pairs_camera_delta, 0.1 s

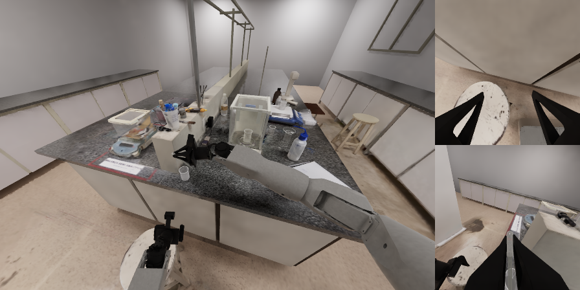R -185 43 583, -100 6 7, -1 -77 64, 11. L -234 426 682, -7 12 99, 100 8 6, 89. Base. Camera 611, 0 -79 -61

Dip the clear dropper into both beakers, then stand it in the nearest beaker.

R: position x=-9 y=-8 z=+0 rotation rx=+1.3 ry=-3.4 rz=+3.8 grip=-11 | L: position x=+0 y=+0 z=+0 | base forward=+0 left=+0 turn_left=+0.0
